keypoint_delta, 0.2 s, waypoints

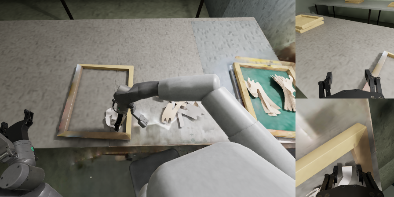R -159 756 204, -27 90 -34, -31 -42 -86, 39. L -493 493 164, -62 25 75, 77 0 64, 72. Camera 791, 0 89 45, 100 0 0

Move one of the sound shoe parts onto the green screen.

R500501499503503503500499495 L501500500498499500498499499
